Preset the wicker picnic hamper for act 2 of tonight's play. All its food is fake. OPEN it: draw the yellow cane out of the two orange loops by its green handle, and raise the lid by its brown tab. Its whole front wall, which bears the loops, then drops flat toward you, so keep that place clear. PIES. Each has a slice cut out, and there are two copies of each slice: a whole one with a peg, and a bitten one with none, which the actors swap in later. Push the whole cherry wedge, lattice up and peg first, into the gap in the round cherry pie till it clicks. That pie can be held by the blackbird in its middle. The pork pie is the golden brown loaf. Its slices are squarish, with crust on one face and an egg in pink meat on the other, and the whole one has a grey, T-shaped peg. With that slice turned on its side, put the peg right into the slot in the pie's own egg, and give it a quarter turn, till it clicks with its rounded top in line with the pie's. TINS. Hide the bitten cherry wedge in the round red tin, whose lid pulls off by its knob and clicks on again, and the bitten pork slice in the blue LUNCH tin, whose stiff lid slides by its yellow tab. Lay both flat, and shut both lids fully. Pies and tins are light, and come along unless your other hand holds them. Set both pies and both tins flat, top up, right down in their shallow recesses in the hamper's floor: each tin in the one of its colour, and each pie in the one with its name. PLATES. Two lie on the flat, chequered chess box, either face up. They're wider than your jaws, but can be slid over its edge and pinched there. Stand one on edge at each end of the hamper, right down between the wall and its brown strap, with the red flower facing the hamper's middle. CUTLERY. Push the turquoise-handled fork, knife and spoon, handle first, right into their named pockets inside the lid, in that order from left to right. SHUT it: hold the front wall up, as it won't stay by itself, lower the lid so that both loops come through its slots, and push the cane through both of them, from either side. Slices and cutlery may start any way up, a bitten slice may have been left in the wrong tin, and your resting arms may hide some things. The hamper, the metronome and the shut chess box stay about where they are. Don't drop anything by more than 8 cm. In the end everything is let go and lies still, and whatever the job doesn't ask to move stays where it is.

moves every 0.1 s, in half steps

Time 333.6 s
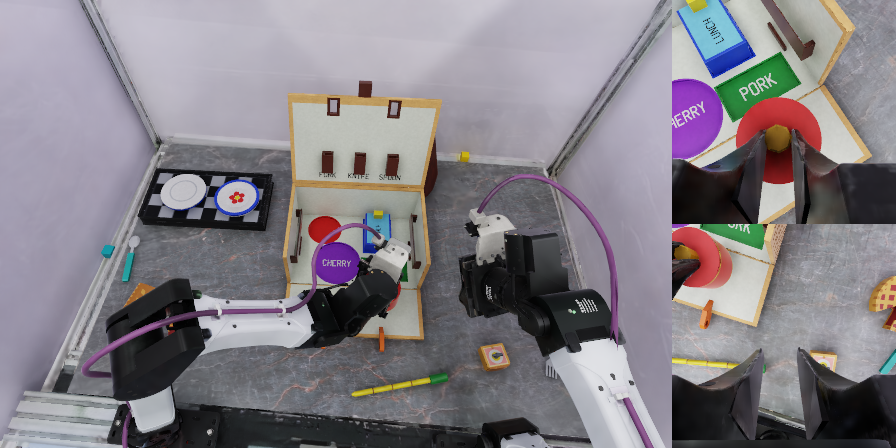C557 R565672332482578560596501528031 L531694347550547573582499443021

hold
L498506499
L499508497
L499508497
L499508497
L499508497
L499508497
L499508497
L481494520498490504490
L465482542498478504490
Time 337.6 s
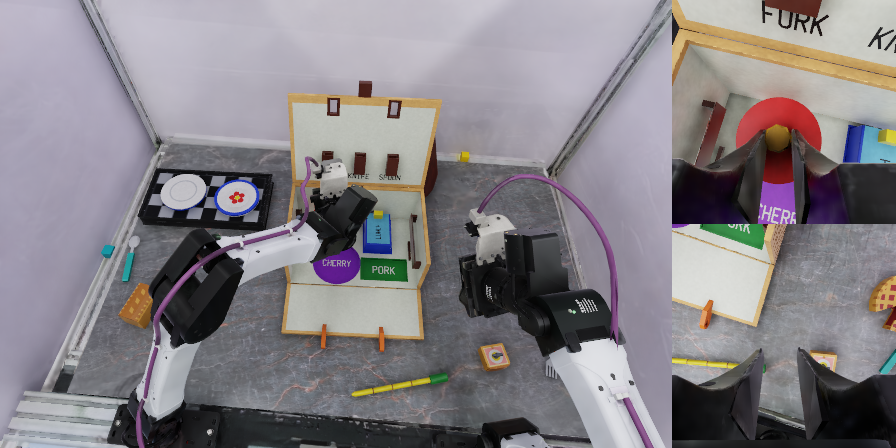C557 R565672332482578560596501528031 L501696395487546588599497517021

L479524504498494506490
L477526503496494505490
L480524502496494505490
L482520501496496505490
L489514495
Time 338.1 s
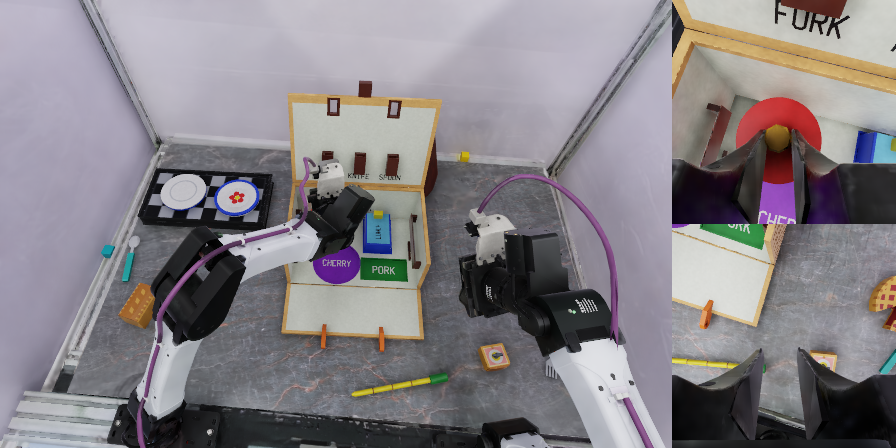C557 R565672332482578560596501528031 L499698396484547587598498519021

L496508494
L497506492
L497506492
L499506493
L500504496
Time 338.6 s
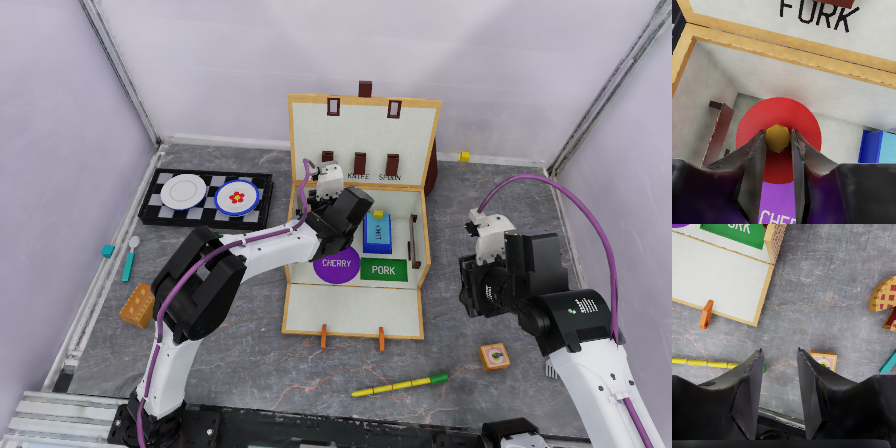C557 R565672332482578560596501528031 L498699396483547587598499520021

hold
hold
hold
hold
hold
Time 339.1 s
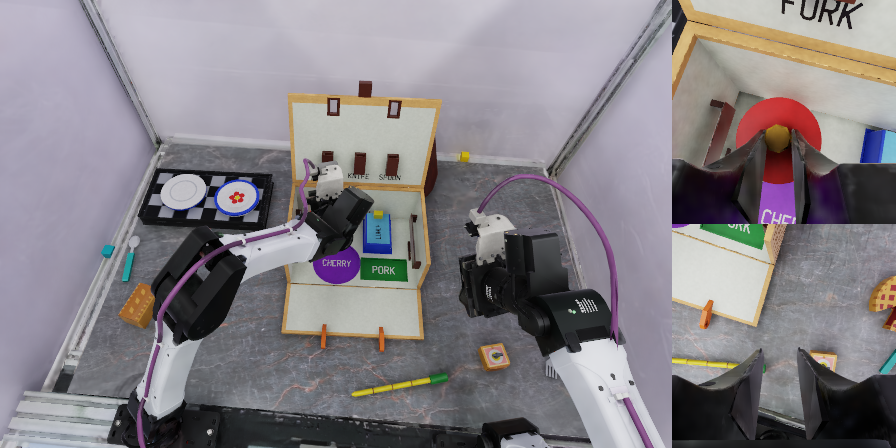C557 R565672332482578560596501528031 L498699395483548586598500520021

hold
L501502503
L502508505496500498490
L504514506
L505520509494500498490
L506518511
L507514514
L509512515
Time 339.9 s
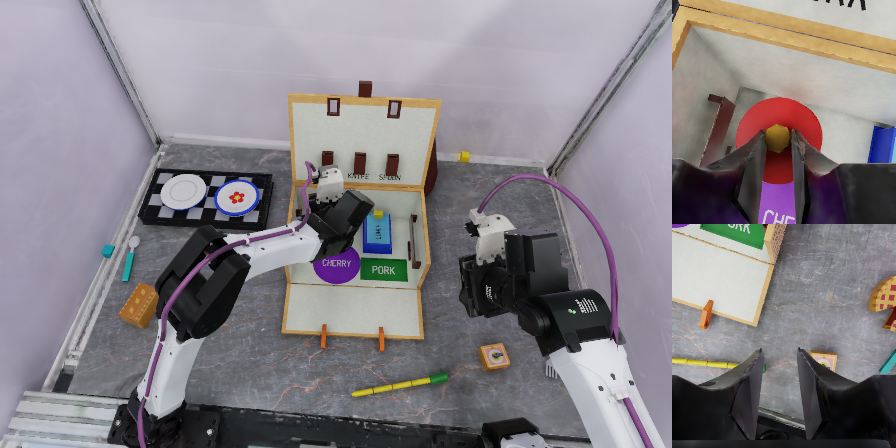C557 R565672332482578560596501528031 L497702395482549585598501520021

L509514515
L509514515
L509514515
L510514513
L508514512
L508514512
L508514512
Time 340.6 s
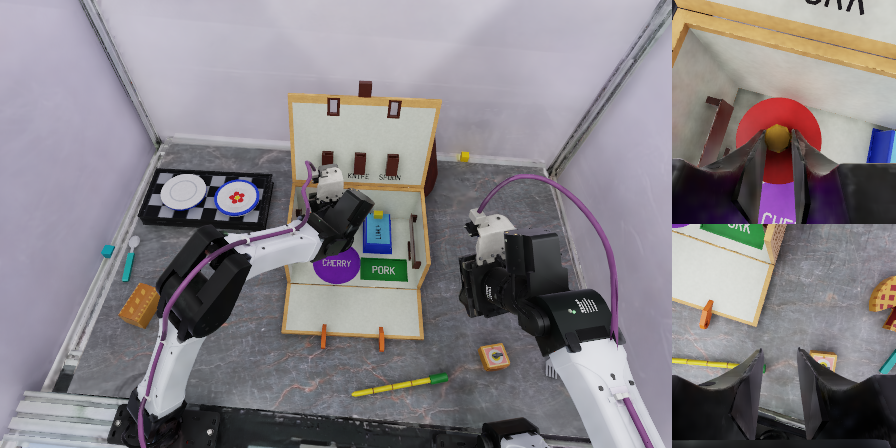C557 R565672332482578560596501528031 L498703396482549585598501521021

L507514509
L507512505
L506512500494504498490
L503506499
L503504499
